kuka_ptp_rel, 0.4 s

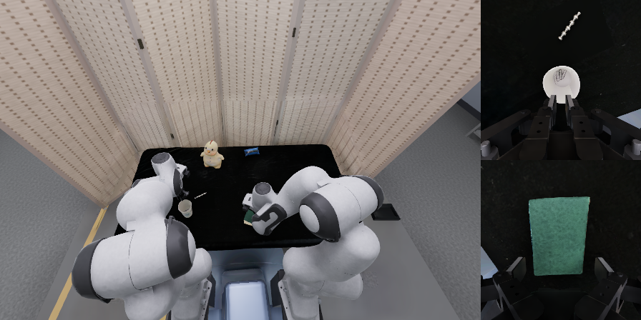R joints -19 5 43 -162 -20 165 -68, 314 -83 52, 0 -3 -100, 91 -41 1, 85. L joints 19 -19 -6 -157 -4 138 -9, 374 335 194, 1 0 -100, -35 -94 0, 13. Camera -120 33 1109, 63 -1 -78, -1 -100 1

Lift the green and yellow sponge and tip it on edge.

R: PTP_REL {A1 4.84, A2 3.08, A3 -6.54, A4 1.11, A5 -6.68, A6 1.52, A7 4.94}
R: GRIP(84.8)
L: PTP_REL {A1 0.00, A2 0.00, A3 0.00, A4 -0.04, A5 0.00, A6 0.34, A7 0.00}
L: GRIP(13.7)
